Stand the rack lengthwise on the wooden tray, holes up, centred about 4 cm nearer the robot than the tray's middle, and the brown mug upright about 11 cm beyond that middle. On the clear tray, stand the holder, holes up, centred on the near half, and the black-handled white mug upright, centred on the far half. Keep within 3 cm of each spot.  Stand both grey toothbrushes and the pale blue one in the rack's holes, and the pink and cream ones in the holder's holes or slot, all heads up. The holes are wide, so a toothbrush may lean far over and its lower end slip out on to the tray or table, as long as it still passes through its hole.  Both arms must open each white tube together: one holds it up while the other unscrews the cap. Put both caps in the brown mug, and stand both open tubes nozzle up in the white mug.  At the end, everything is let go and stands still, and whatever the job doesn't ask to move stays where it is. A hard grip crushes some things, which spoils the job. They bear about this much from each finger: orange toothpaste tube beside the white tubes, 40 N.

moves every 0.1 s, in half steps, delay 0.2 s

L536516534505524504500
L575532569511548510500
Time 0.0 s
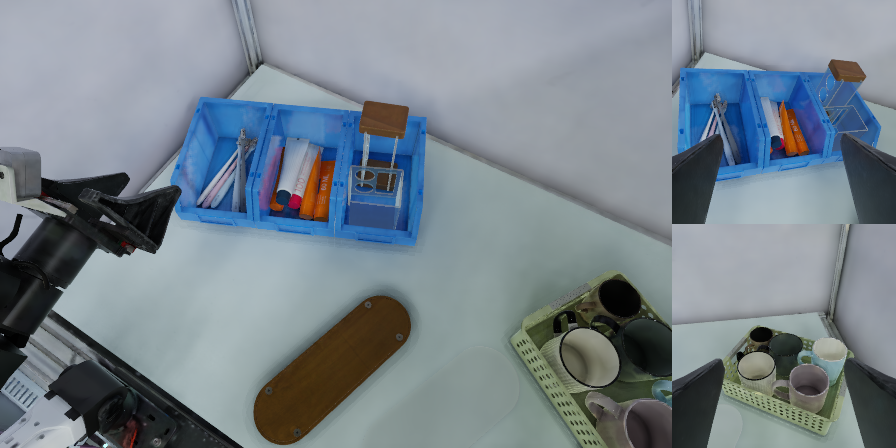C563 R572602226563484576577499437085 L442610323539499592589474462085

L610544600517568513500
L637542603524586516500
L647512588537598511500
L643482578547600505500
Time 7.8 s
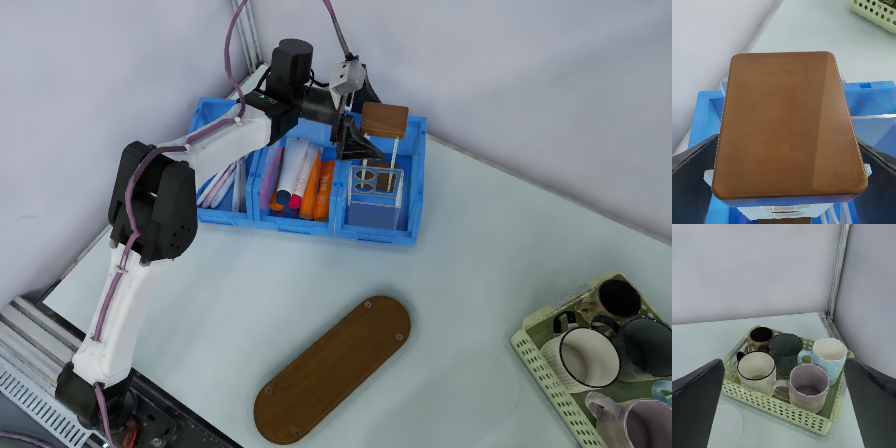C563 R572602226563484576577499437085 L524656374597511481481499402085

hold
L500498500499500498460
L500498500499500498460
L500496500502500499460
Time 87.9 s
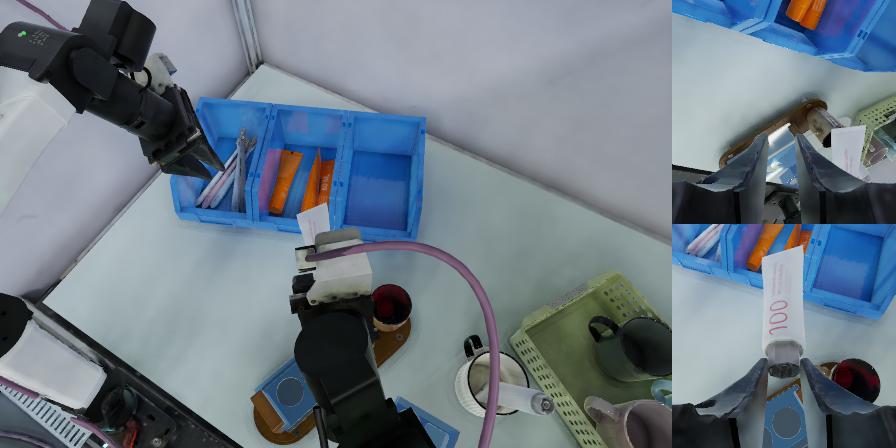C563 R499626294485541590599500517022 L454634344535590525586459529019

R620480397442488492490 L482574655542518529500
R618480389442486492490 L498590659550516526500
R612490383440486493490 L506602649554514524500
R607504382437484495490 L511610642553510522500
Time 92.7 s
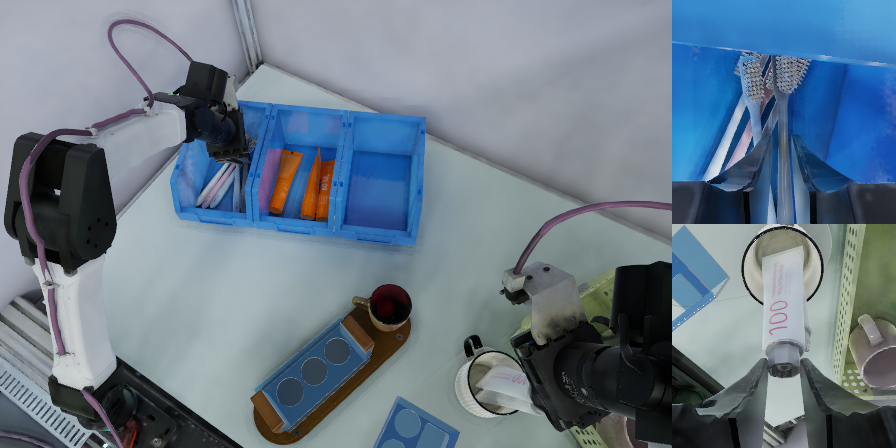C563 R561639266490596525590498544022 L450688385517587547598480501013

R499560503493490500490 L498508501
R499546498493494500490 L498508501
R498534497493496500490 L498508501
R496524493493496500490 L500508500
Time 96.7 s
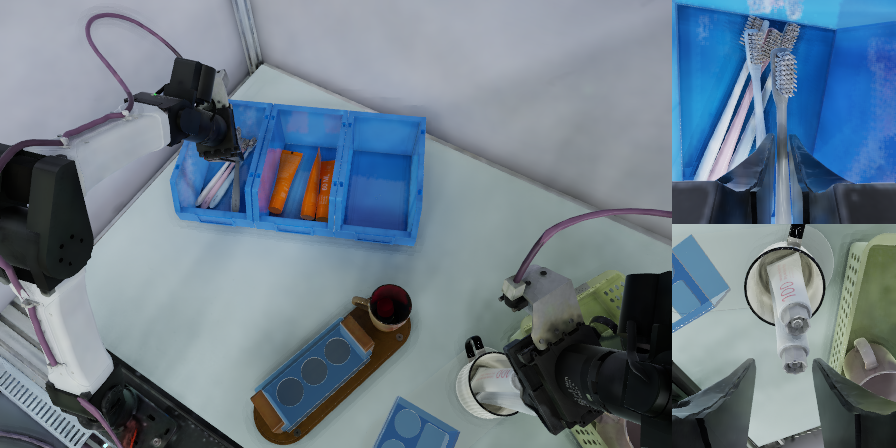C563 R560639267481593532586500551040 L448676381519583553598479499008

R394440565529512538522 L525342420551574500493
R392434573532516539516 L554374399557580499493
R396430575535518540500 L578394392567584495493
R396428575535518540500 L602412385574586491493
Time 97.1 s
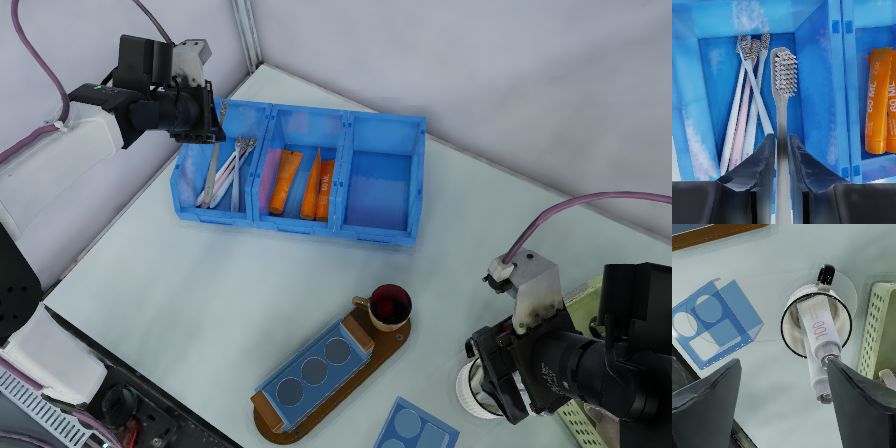C563 R548636272470587539587509548061 L447654374531572562595482473008

R396428575535518540500 L619414383581588487493
R396432572533518541500 L624406388588588483493
R397436574532518542500 L622402389591586481493
R397434574532518542500 L620398388593584480493
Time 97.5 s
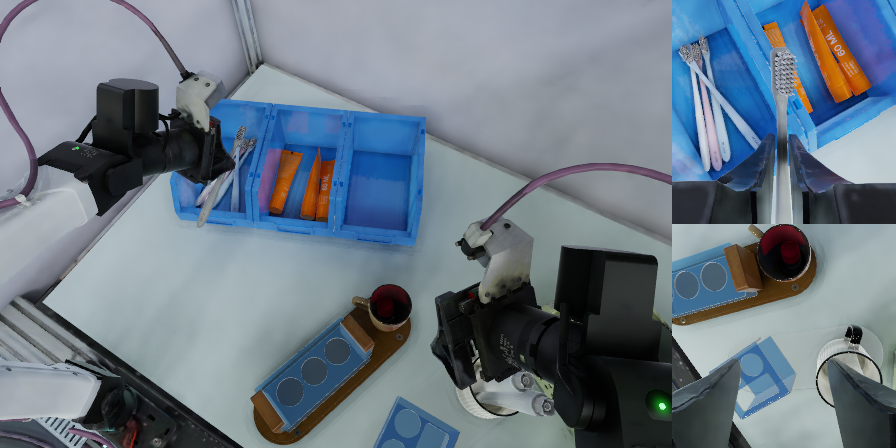C563 R533630282461577551589517543062 L458648355554557562578493438008

R398428576534518543500 L618398382593584480493
R398424576536518542500 L614402378590584480493
R401420577536518542500 L610406371590582480493
R407418578537518539500 L592418381577568480493
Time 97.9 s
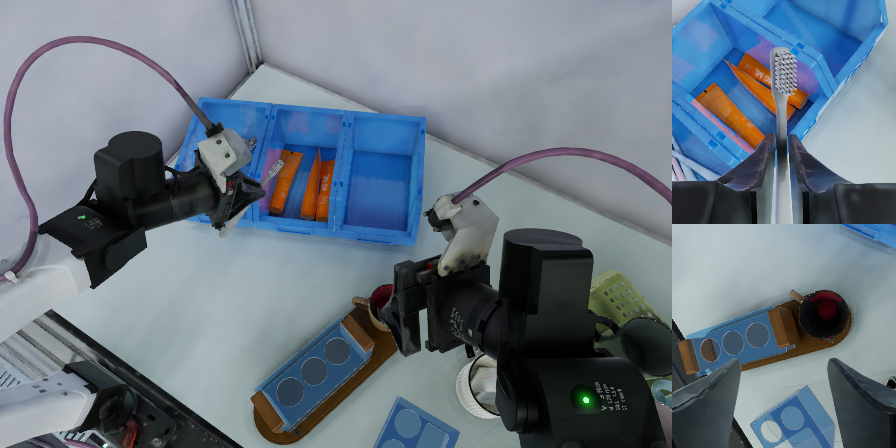C563 R519627290454565560588528538062 L474641337578535551549515414008

R412422579536520537500 L577428390563554481493
R428442579530518531500 L547438426544534484493
R440464579523516524500 L525448455530522485493
R456486579516512516500 L508458479522512487493
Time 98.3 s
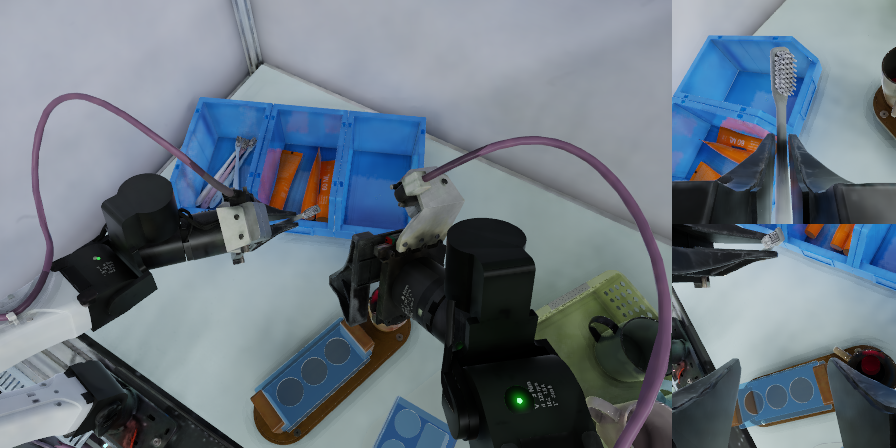C563 R504619298448549570585537537062 L488635321593520532522538410008

R464496577513510511500 L504466484518510487493
R465486574514508508500 L504468484516510488493
R464476572516506507500 L504470484513510487493
R472464556517506506500 L504470484512508488493
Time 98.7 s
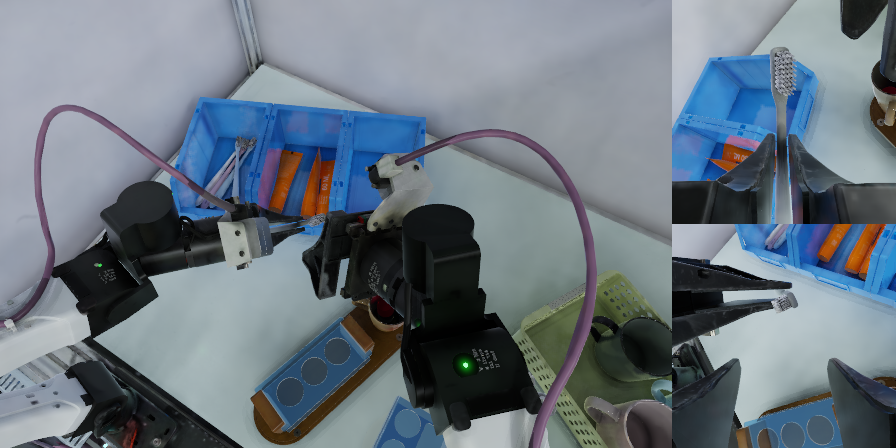C563 R497624306447546572584542535062 L489633319594517530520543412008

R484462540517504506500 L505476488508506490493
R494464525515506505500 L505486492506504494493
R497460523515504505500 L504496495
R496462521515504505500 L502504496
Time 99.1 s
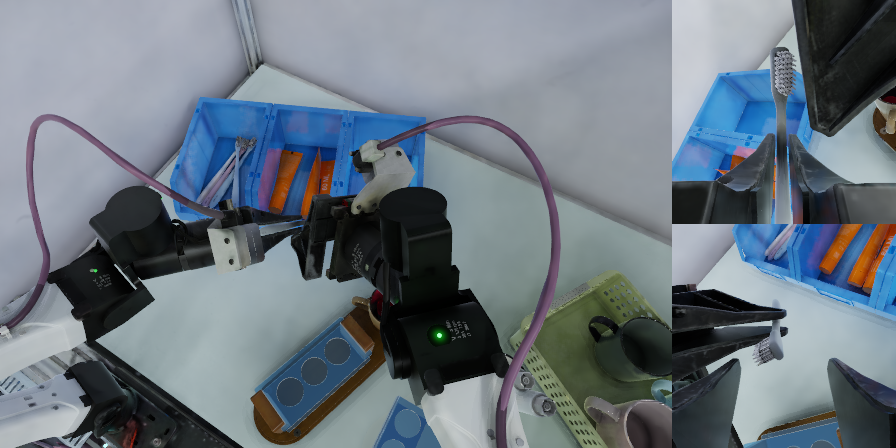C563 R493625312447545572584542535062 L490629317595511528520547414008

R496462521515504505500 L502508499
R495466519514504504500 L500508500
R496476514509502504500 L499506503
R497488506 L499506503
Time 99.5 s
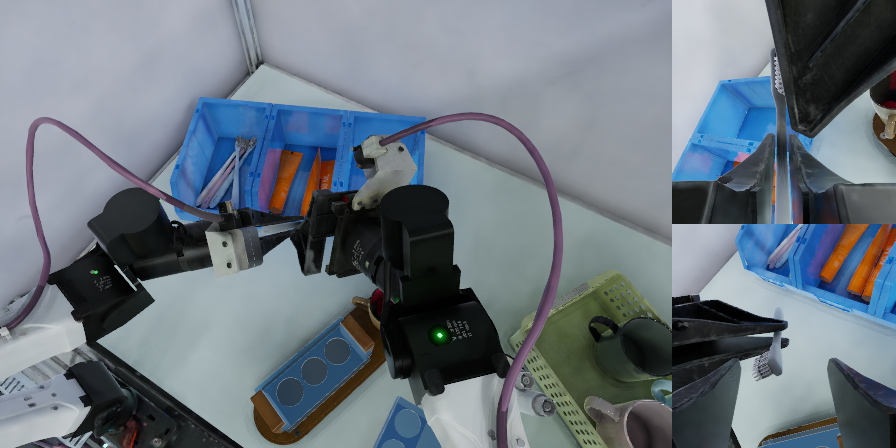C563 R493622313448541575584542535062 L490628316596509526519548414008

L499506503
R500506500 L499506503
R499508498 L499506503
R499508498 L499504503
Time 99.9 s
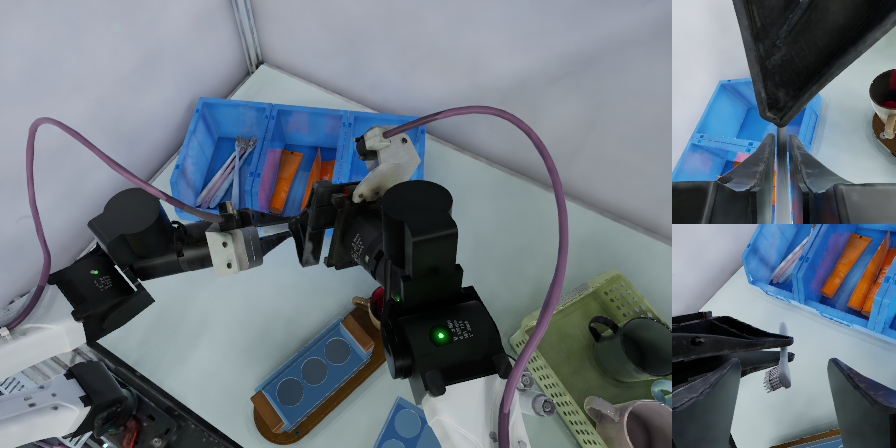C563 R493619314448537577583542536062 L490628316596509526519548414008

R499506498 L499504503
L499504503
R499504498 L499504503
hold
hold
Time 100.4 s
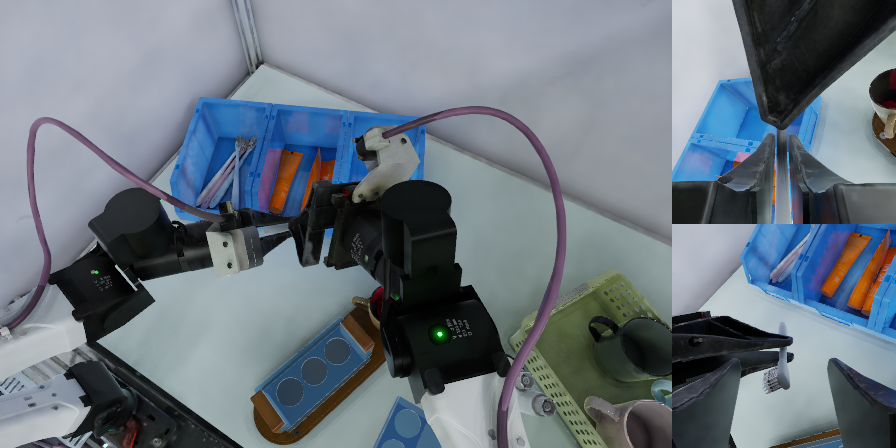C563 R493620315448538577583542536062 L490629316596510526519548414008

R501504497
hold
hold
hold
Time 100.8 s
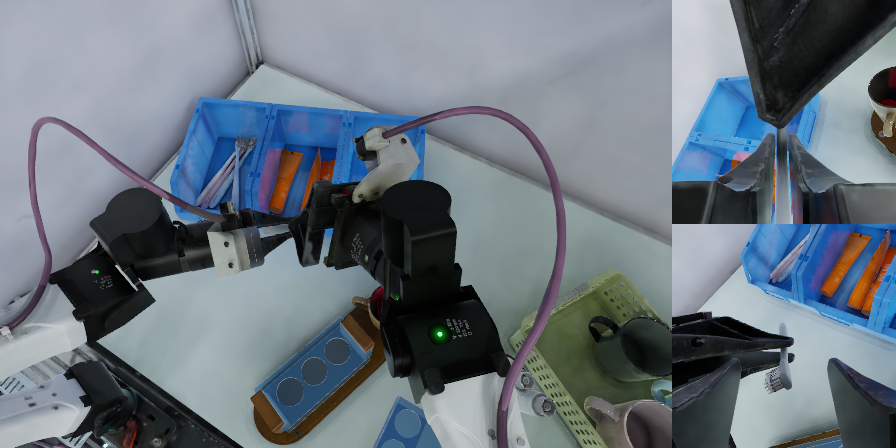C563 R493620315448538577583542536062 L490629316596510526519547414008

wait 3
R502502499499500498460
R502502499499500498460
R502502499499500498460
R500502500499500498476
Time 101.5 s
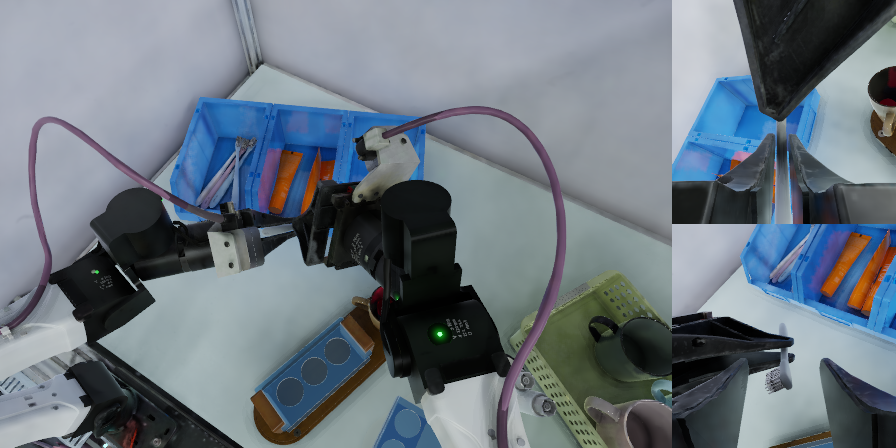C563 R493620315448538577583542536037 L490629316596510526519547414008

R502502499499500498481
R503502501500502500484 L500494500
R504502500500502500485 L500494500
R503502501500500500485 L500496500
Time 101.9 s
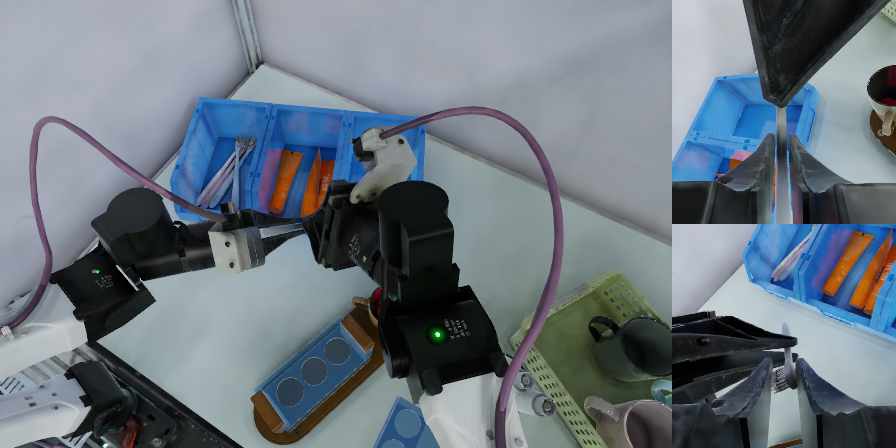C563 R492620314448538576583542536016 L490630316596511526518547414008

L500494500502500499519
L500496500500500500519
L500496500500500500517
L500496500
L500496500
L500496500
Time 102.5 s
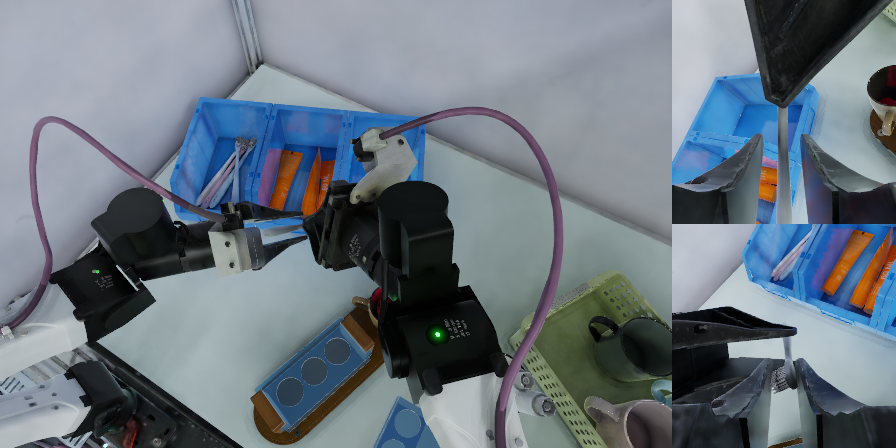C563 R492620314448538576583542536016 L490630316596511526518547414026

L500496500
L474494495
L445492489
R516484479500496493490 L416498507485484502500
R531466458499494487490 L401514528469472507500
R536462428498484469490 L398550555444460512500
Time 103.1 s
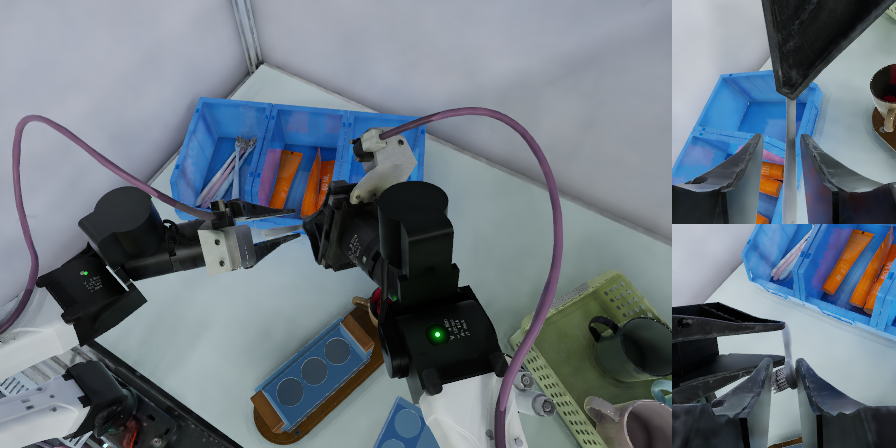C563 R492620314448538576583542536016 L486626317595509529522547415026

R540448402498476457490 L397568574426450516500
R533436379502464443490 L395562582419442513500
R527442364501456434490 L394560583416438510500
R524468356496456430490 L396566584416434510500
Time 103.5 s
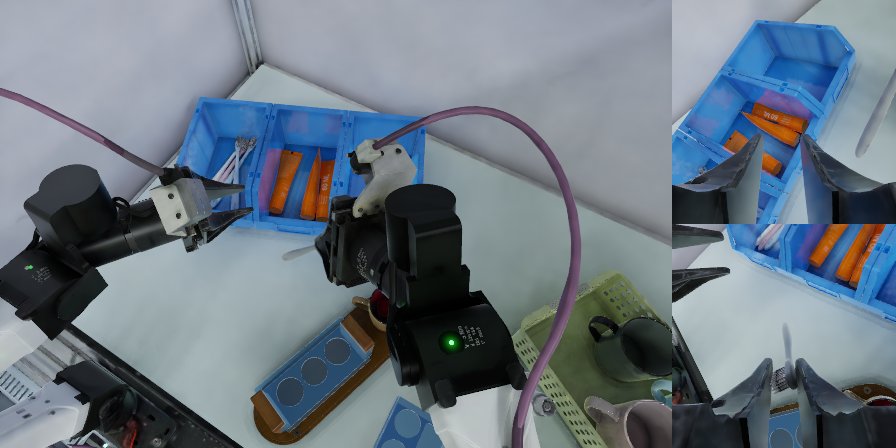C563 R497621307450550571586532539016 L468627328585519549541533415026

R523494354492456428490 L399574585415430508500
R526524371492468442490 L421584586417428505500
R534536392495478459490 L437588586419424504500
R534540427497490476490 L467596589424420501500
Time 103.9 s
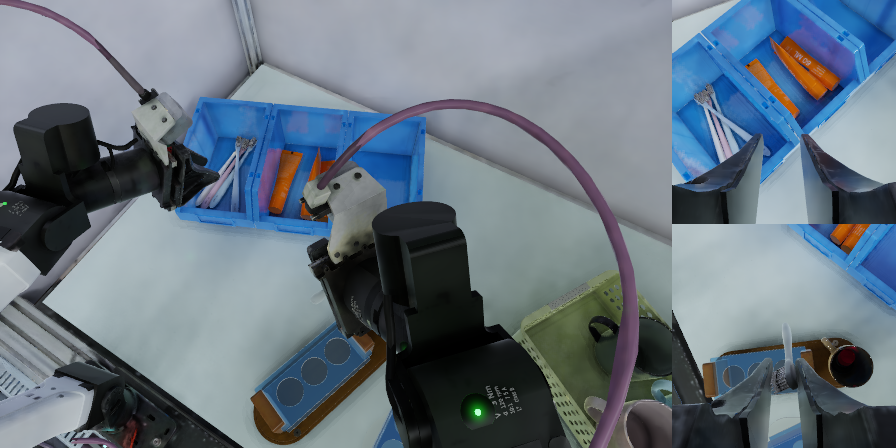C563 R498616290453565560582506557016 L453633345565543563567506426026

R523536456502494487490 L483600593428416500500
R511516484506498494490 L496606584436418498500
R503500498508498498490 L505610571442424499500
R500480504510498501490 L507616547453438500500
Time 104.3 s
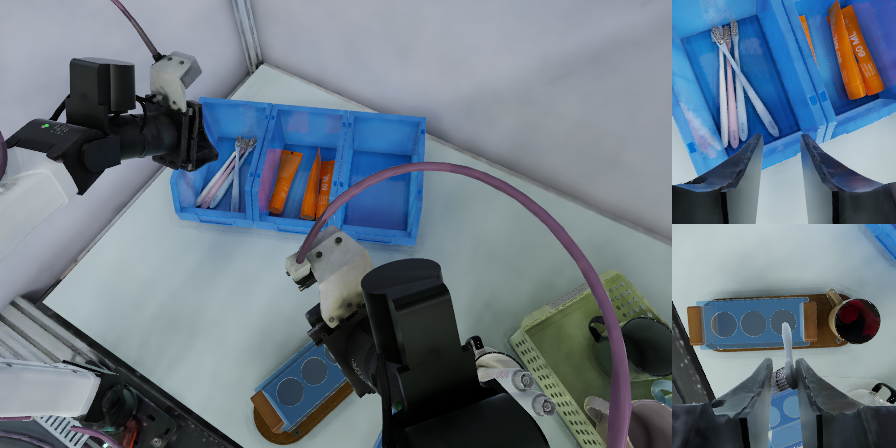C563 R502625278459574553578499562016 L447646361540567563590486458026

R499472503511498503490 L504618530461448500500
R498474501510500501490 L502614511469462502500
R498474501508500502490 L502602503476472503500
R499476498508500502490 L504584500480484502500
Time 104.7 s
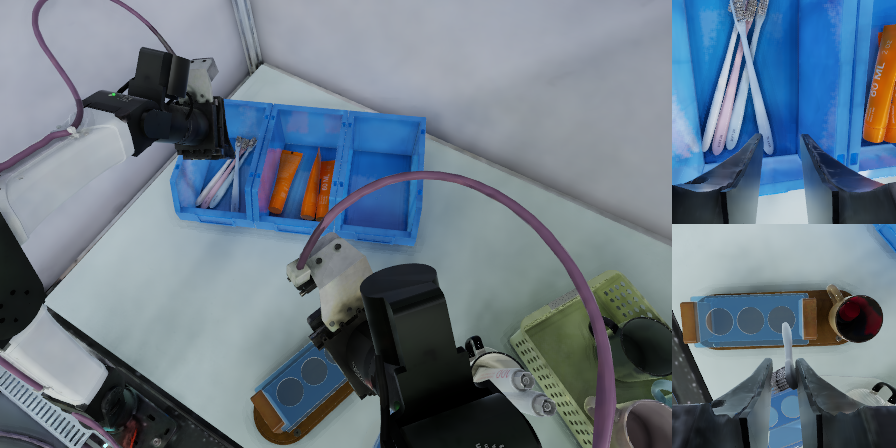C563 R502627278459574553578498563016 L448663370522581554598481489026

R499478498505500501490 L508574498485490502500
R499484498 L508552498489496502500
R498490501 L508532498494498501500
R498496501 L508516498
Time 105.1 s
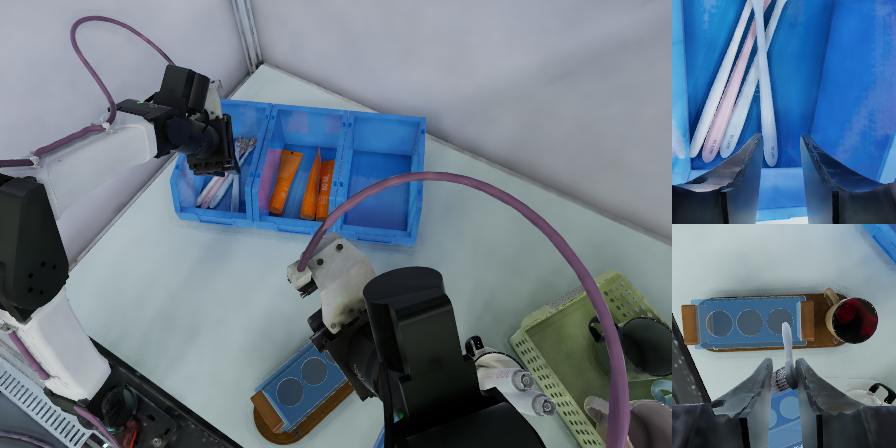C563 R502625278459573555578496562016 L447676369516587546598482500026

L507508500
L507508500
R500506500 L507508500
R500506500 L507508500
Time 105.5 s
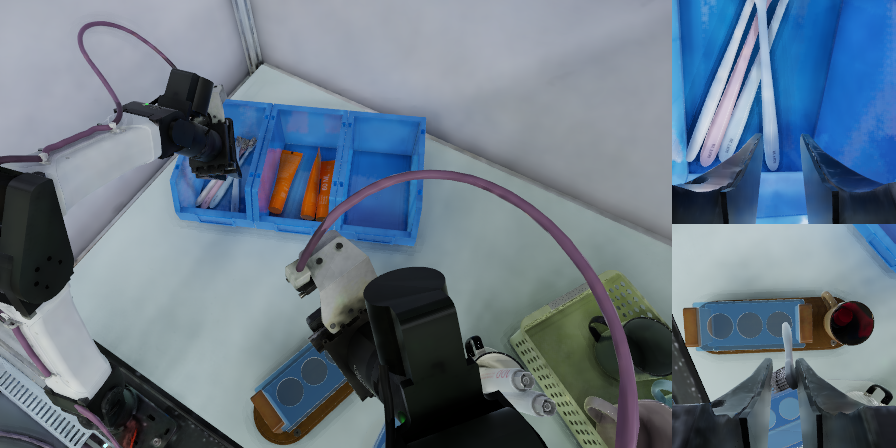C563 R502623278459571557578496562016 L447678369516588545598482500026

R500506500 L504508500
R500506500 L503506501
R499506498
R499508498
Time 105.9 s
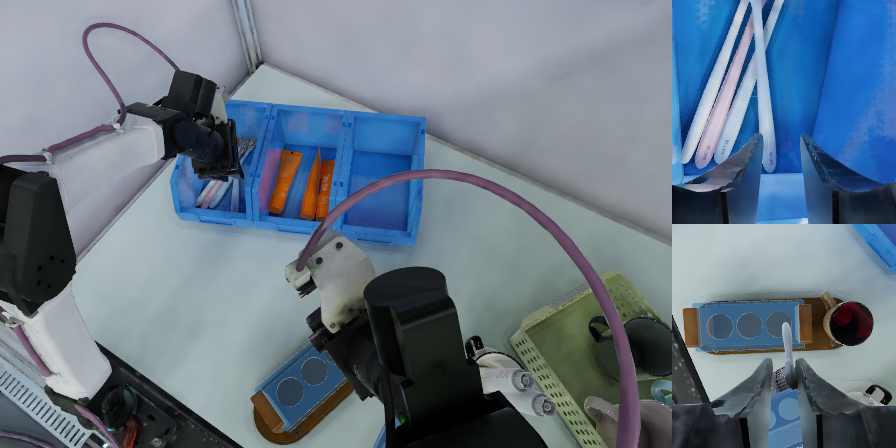C563 R502623279459571557578495562016 L448679369516588544598482500026

R501508497
R502508499
R502508499
R502506499
R500506500
R501506502
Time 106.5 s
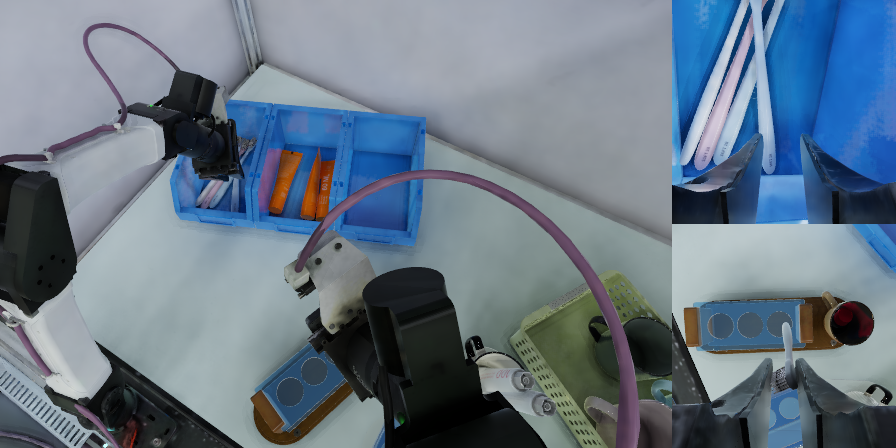C563 R502623278459572556578495563016 L448679369516588545598482500026

R501504502
hold
hold
hold
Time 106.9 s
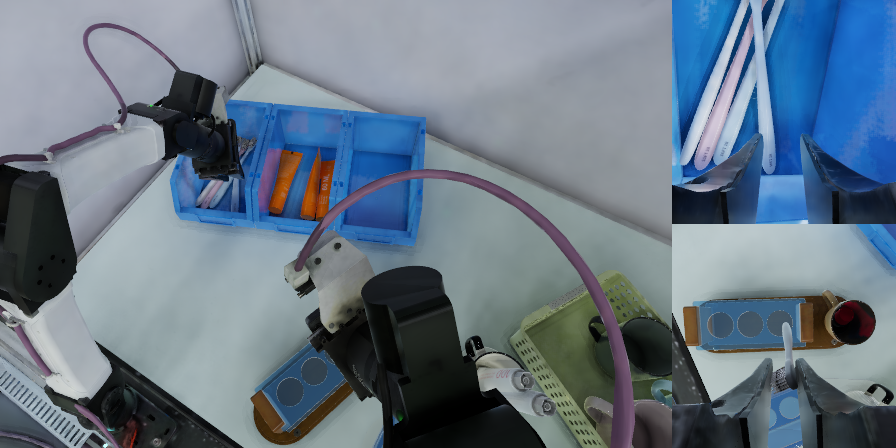C563 R502624278459572556578496563016 L448679369516588545598482500026

R495502499 L500512496498500501506
R487504498 L499524494494500501506
R484508500497500499490 L498536492490500503505
R480514502 L497544488489500504500
R484526509493500500490 L497540488490500503500
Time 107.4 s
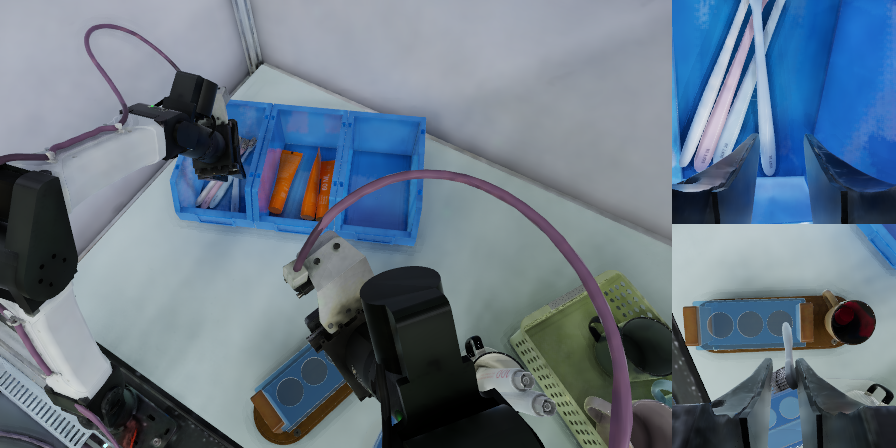C563 R501624278459572556578495563016 L448680369515588544598483501032

R489532513490502499490 L497532490492500502500
R490538518490502499490 L497526490492500502500
R490540518489502497490 L498526489492500502500
R492538514492502498490 L498524489492500502500
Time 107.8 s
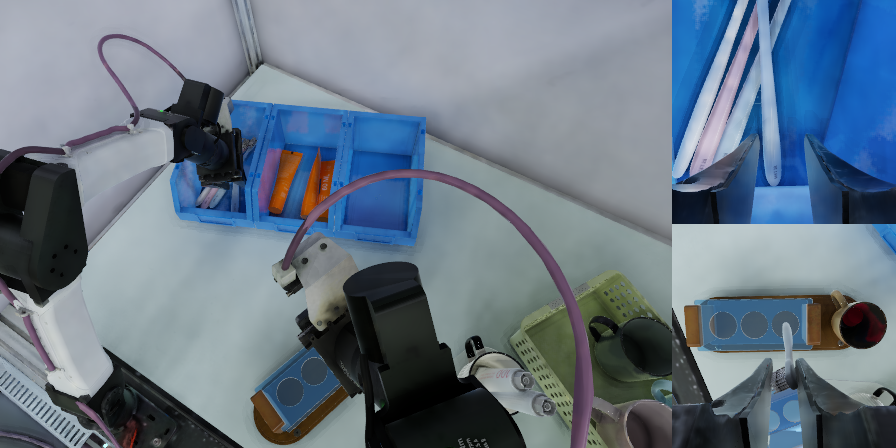C563 R499628279460575552577497564016 L448686368514591540599484501032

R494536510493502500490 L498520489494500501500
R498534504 L498512492
R501540497 L499508494
R502542496 L499506494
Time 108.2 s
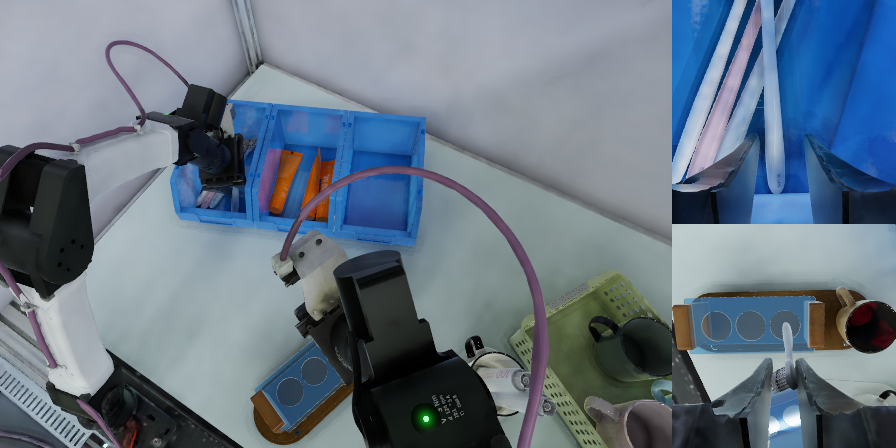C563 R499635281462579548577499564016 L448689368513592537599485502032

R502532496 L499506494
R504522495 L499504494
R501522495 L499504494
R502522496 L499504494
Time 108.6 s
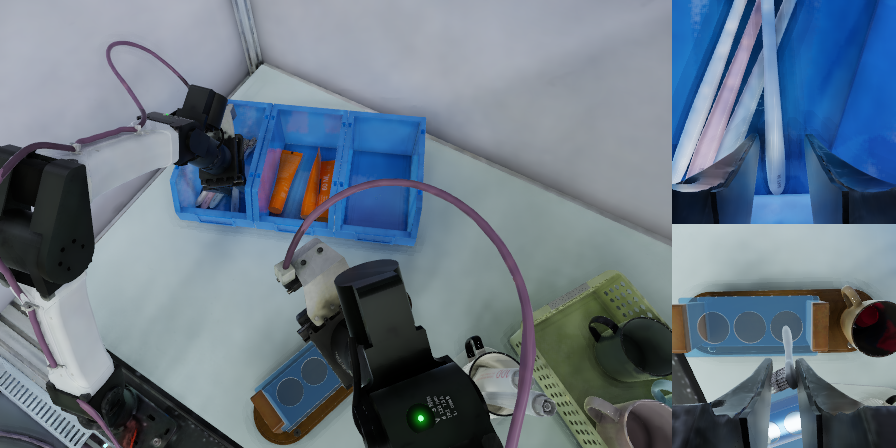C563 R499639280461579548577499564016 L448689368513592537599485502032

R501522495 L499504494
R503522494 L499504494
R501522495 L499504494
R503522494 L499504494
